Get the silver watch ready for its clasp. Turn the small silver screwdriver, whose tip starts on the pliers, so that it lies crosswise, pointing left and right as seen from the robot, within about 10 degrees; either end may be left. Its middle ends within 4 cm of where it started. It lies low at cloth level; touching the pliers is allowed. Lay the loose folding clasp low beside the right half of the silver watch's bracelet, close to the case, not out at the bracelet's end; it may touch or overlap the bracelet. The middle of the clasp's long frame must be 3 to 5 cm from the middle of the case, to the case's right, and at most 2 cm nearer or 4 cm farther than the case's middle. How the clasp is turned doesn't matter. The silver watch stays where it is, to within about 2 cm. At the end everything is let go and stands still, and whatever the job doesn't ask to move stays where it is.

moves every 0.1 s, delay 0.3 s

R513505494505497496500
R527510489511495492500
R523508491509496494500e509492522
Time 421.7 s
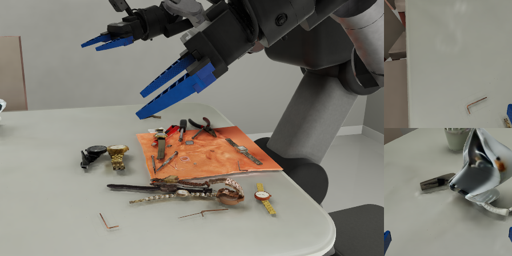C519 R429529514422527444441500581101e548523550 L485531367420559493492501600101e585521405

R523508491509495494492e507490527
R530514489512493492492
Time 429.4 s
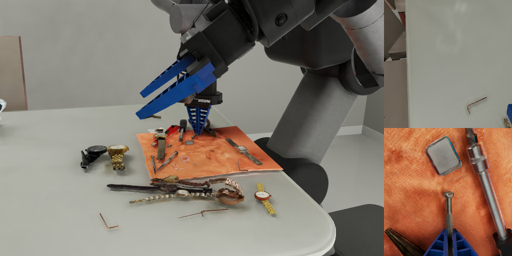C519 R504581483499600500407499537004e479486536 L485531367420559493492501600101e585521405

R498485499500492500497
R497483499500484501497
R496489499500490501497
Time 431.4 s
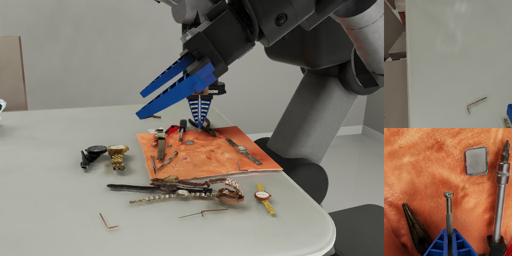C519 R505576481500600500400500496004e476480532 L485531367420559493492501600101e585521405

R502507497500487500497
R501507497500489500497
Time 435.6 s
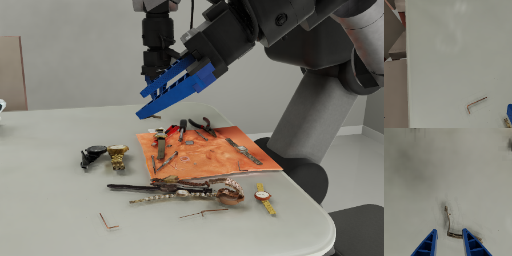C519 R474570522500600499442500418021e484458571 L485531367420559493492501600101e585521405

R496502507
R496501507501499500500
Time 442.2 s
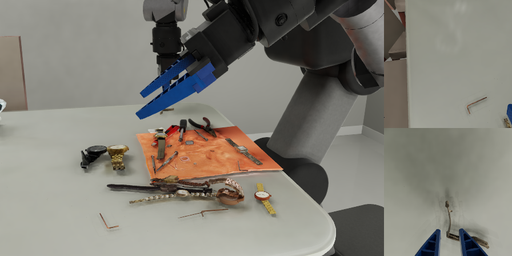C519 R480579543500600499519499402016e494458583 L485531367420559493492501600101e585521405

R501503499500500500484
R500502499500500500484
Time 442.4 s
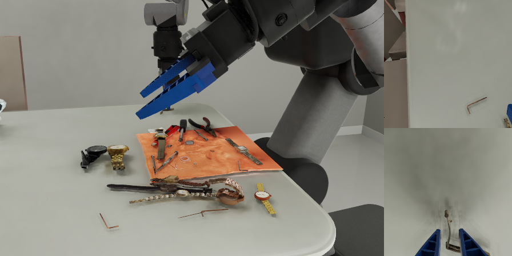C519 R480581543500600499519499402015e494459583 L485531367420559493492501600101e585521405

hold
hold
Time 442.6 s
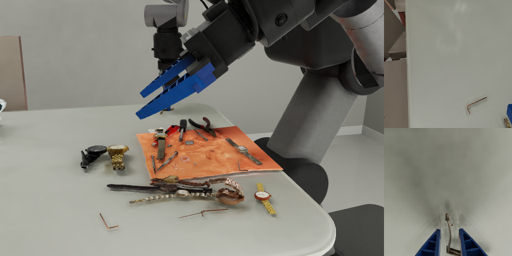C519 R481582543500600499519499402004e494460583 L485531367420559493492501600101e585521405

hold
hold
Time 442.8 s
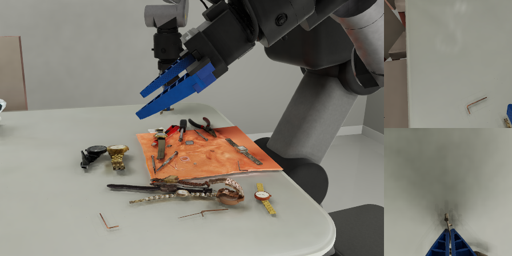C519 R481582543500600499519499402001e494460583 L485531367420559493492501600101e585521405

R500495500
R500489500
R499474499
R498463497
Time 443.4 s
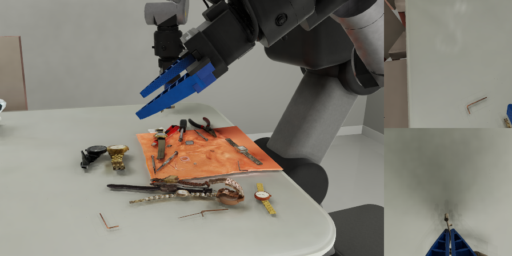C519 R482577543501600500519500402001e495456584 L485531367420559493492501600101e585521405

R498499499
R498499499
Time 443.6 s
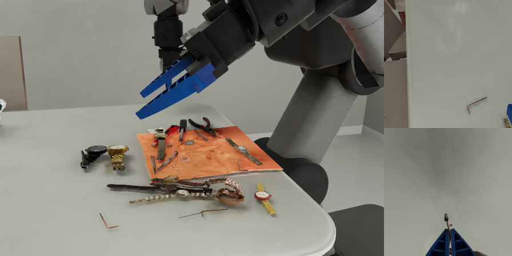C519 R481571543501600500519499402001e497453585 L485531367420559493492501600101e585521405

R498499499
R498499499
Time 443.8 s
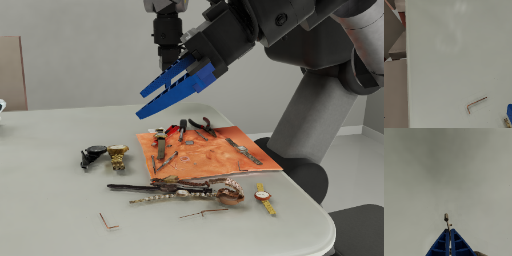C519 R481571543501600499519499402001e497452585 L485531367420559493492501600101e585521405

hold
hold
hold
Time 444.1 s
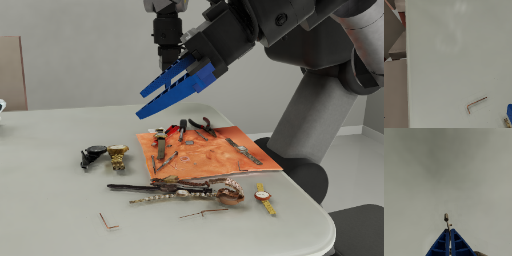C519 R481571543501600499519499402001e497452585 L485531367420559493492501600101e585521405

hold
R507498487500505500499
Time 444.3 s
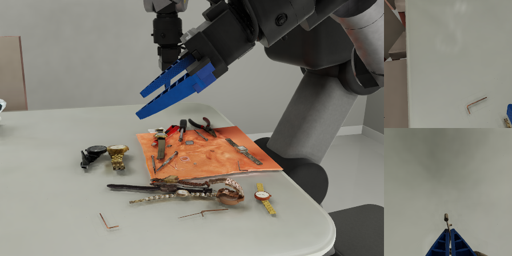C519 R481571543500600499519499402001e496452585 L485531367420559493492501600101e585521405

R514495474500510500499
R518495464499509500499
R517496465500509500499
R518497464499509500499
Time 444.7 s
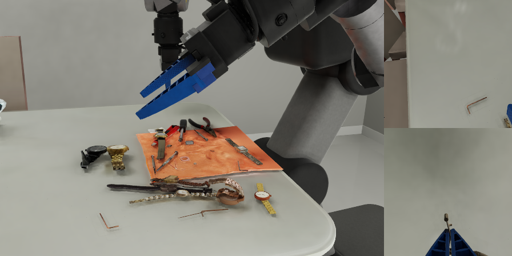C519 R483570538500600500510500400001e495454584 L485531367420559493492501600101e585521405

R517497464499509500499
R518498465499509499499
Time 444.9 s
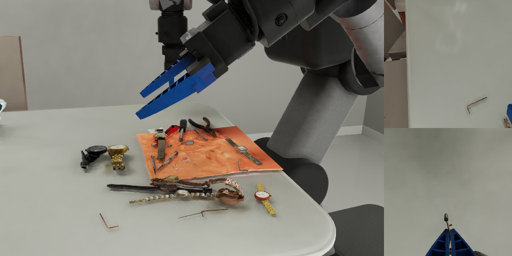C519 R486569532500600501501501400001e492456581 L485531367420559493492501600101e585521405

R518498465499509500499
R518499466499509500499e489527479
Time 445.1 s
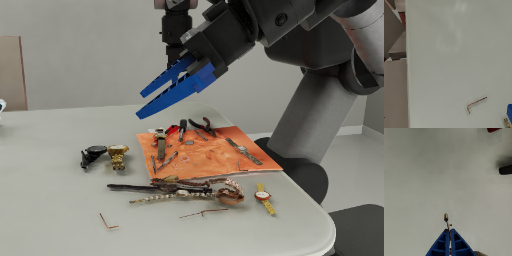C519 R490568523500600501491501400001e488461577 L485531367420559493492501600101e585521405

R518499465499509499499e490528476
R520500466499510499499
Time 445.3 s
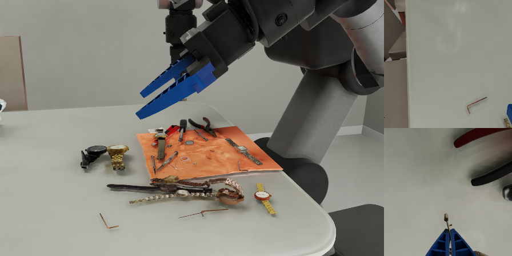C519 R493568518499600501485501401001e486465573 L485531367420559493492501600101e585521405

R520500466499510499499
R520501466499510499499
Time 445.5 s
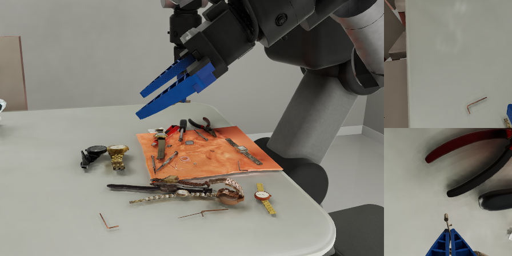C519 R496568511499600501477500403001e484470568 L485531367420559493492501600101e585521405

R518501466499510500499
R518501466499510500499e490512458
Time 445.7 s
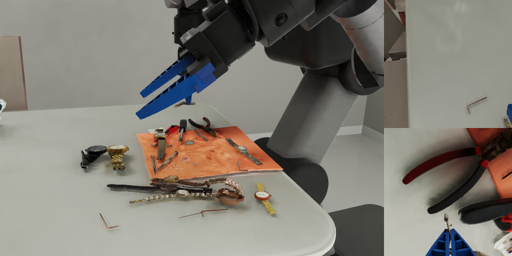C519 R500568505500600500469500405001e482475562 L485531367420559493492501600101e585521405

R518501466499510500499e490507455
R516501466500509500499
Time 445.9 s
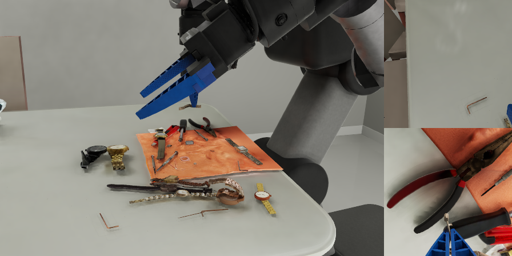C519 R503568498500600500461500408001e480479555 L485531367420559493492501600101e585521405

R517502467500509500499
R517503467500510500499
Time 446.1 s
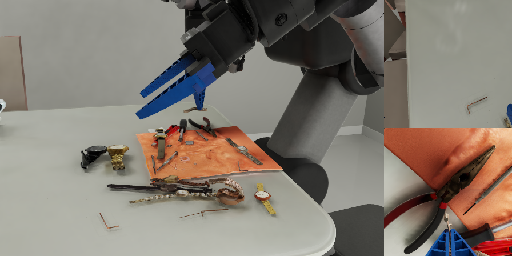C519 R507568491500600499453499412001e479482547 L485531367420559493492501600101e585521405

R518504467500510500499e501503457
R517504469499509499499e500497459
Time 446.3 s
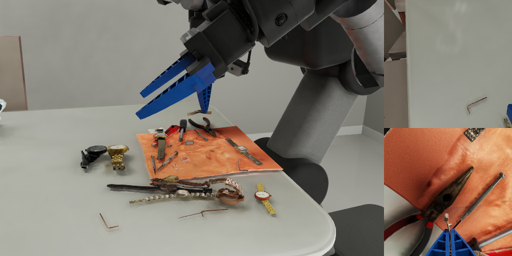C519 R510569485499600500446500416001e479485539 L485531367420559493492501600101e585521405

R508502481499504500499
R507503486500504500499
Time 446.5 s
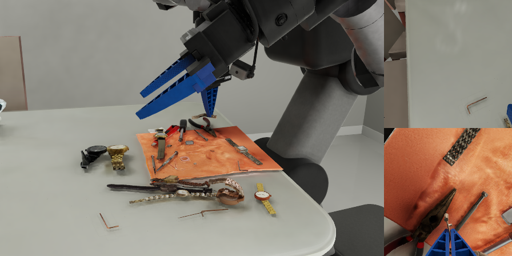C519 R514569478500600500439500421001e479486530 L485531367420559493492501600101e585521405

R509505485501506500499e502495475
R510504485500505500499e501490474
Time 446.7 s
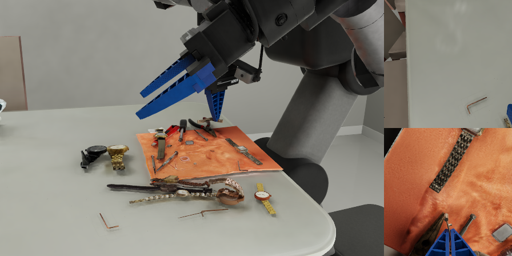C519 R515570473500600499436499423001e480486525 L485531367420559493492501600101e585521405

R505503488500502501499
R505503491500502500499
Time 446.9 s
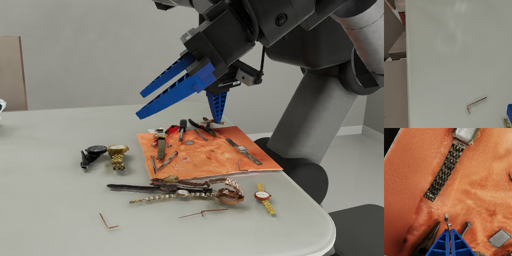C519 R517571470501600500432500427001e480485520 L485531367420559493492501600101e585521405

R505503493500503500499
R505502494e499485483
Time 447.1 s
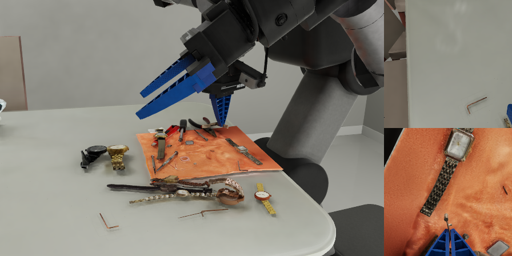C519 R518571468500600500430500428001e480485516 L485531367420559493492501600101e585521405

R505502494500502500499e498481481
R500501494
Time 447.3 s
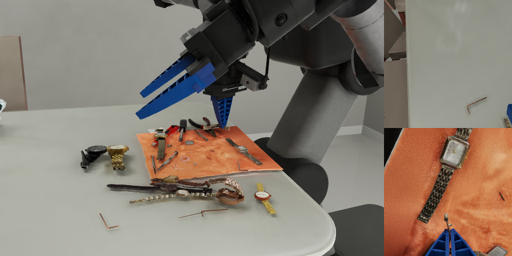C519 R519572466499600500429500430001e481484514 L485531367420559493492501600101e585521405

R503502495500501500499
R504502496
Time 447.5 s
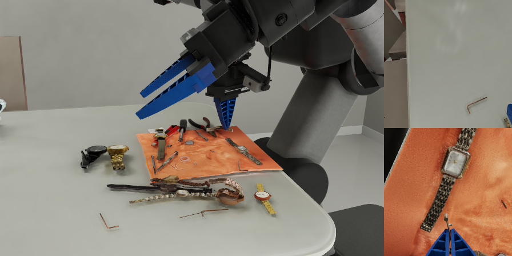C519 R520572465500600500427500431001e481482511 L485531367420559493492501600101e585521405

R503501498e500492493
R503501499e499492494
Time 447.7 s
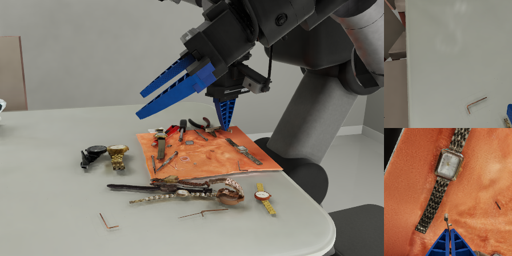C519 R520573464499600500427499432001e481480509 L485531367420559493492501600101e585521405

hold
hold
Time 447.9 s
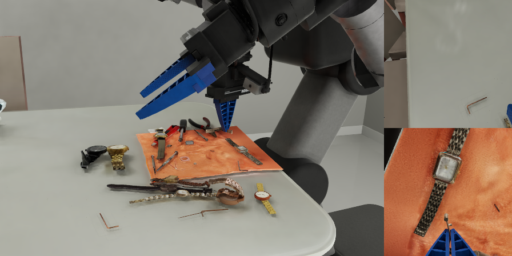C519 R521573463500600500426500432001e481480508 L485531367420559493492501600101e585521405

hold
hold
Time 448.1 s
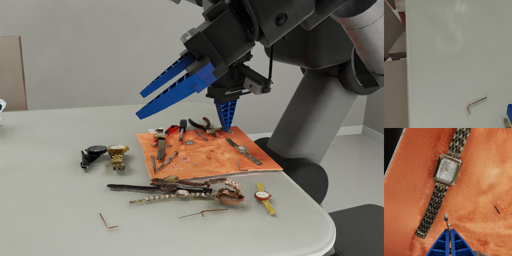C519 R520573463500600500427500432001e481479507 L485531367420559493492501600101e585521405

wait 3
R500506498
R499511496
R500513496
R500511497
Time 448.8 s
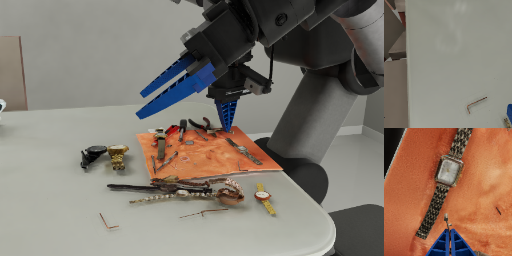C519 R520574463500600500427499432001e481479507 L485531367420559493492501600101e585521405

R501506499
R501505501
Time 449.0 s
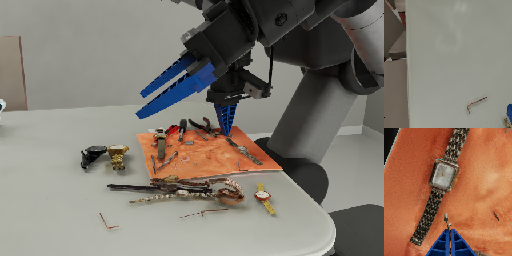C519 R520576462499600500427499432001e482480506 L485531367420559493492501600101e585521405

R501506501
R501507501
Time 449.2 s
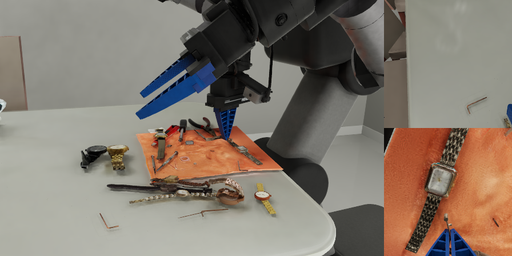C519 R520578461499600500427499432001e482481506 L485531367420559493492501600101e585521405

R502507500
R502507501
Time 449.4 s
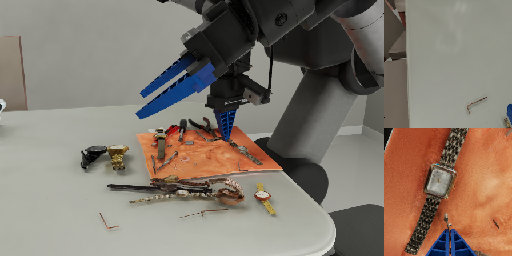C519 R520579461499600500427499432001e483482506 L485531367420559493492501600101e585521405

R501505501
R501503501
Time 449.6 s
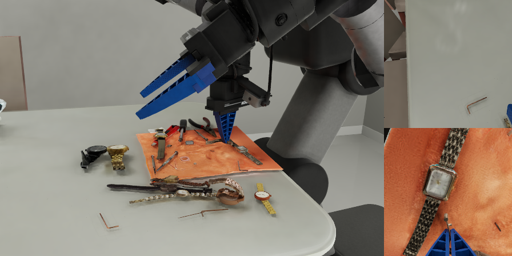C519 R520580461499600500427499432001e483482506 L485531367420559493492501600101e585521405

hold
hold
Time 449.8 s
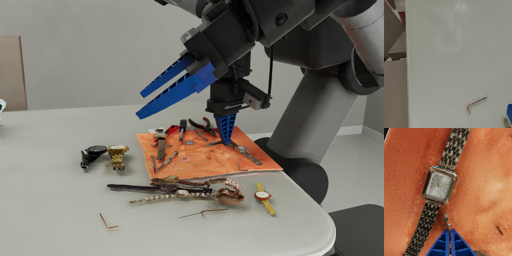C519 R520581461500600500427500432001e483483506 L485531367420559493492501600101e585521405

hold
hold
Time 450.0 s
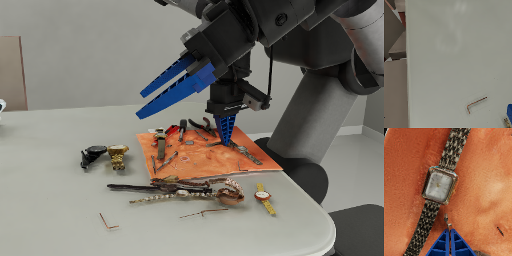C519 R520581461500600500427500432001e483483506 L485531367420559493492501600101e585521405

hold
R501500500500500500514
R501500500500500500512
R500500500500500500508
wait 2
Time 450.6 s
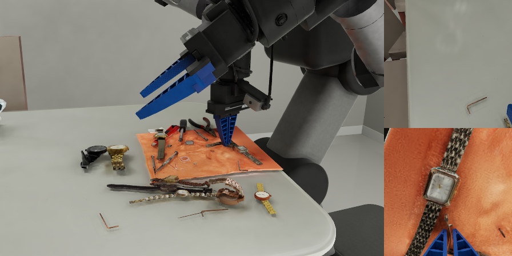C519 R520581461500600500427500432012e483483506 L485531367420559493492501600101e585521405

hold
R500493500
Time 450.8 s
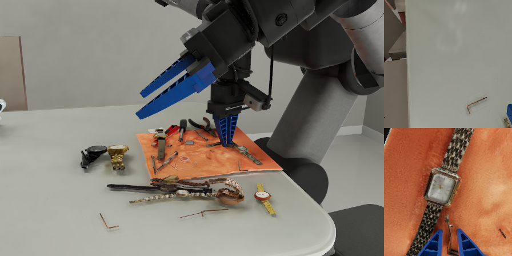C519 R520581461500600500427500432012e483483506 L485531367420559493492501600101e585521405

R500485500
R496470501499500500522
R493460504499500500522
R490457506499500501540
